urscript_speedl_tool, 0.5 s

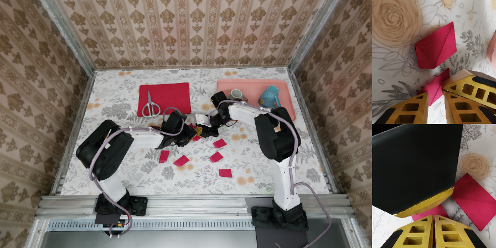R 40 834 425, -69 71 -16, -16 7 99, 0. L 10 825 412, 55 75 36, 62 -66 43, 14. Camera 851, -2 87 50, 100 2 0

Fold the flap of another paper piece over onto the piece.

speedl(in_tool([-0.001, -0.001, 0.003, 0.00, -0.01, -0.01]), a=5) # right
rq_move(255) # right
speedl(in_tool([-0.005, -0.007, -0.027, 0.00, 0.00, 0.00]), a=5) # left
rq_move(214) # left
